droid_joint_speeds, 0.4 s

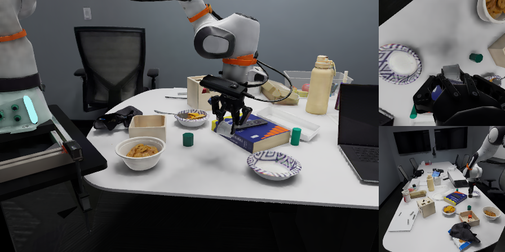R joints -31 42 0 -106 8 143 -54, 526 -303 94, -4 12 -99, -25 96 13, 47. Camera -61 -921 449, 54 75 -38, 82 -58 0

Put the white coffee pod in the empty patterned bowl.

[-0.13, 0.26, -0.05, 0.49, 0.05, -0.23, 0.10, 0.46]
